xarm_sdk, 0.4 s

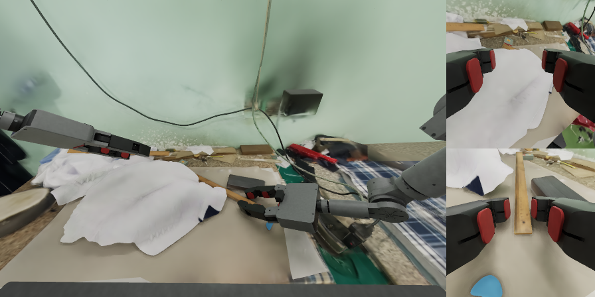R 559 -97 25, 45 74 -49, 86 -52 0, 55. L 610 350 247, 53 -48 -70, -36 -87 34, 106. Base. Camera 131 -1 608, 82 1 -58, 1 -100 0
right.set_servo_cartesian([558.6, -96.9, 24.6, -179.7, -60.3, 58.5])
right.set_gripper_position(442)
left.set_servo_cartesian([609.6, 349.9, 246.5, 154.3, -39.2, -5.4])
left.set_gripper_position(850)
base.move(0.0, 0.0, 0.0)

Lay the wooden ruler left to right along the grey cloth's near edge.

right.set_servo_cartesian([562.1, -88.3, 24.4, -179.6, -60.2, 58.5])
right.set_gripper_position(426)
left.set_servo_cartesian([609.4, 349.9, 246.4, 154.3, -39.2, -5.4])
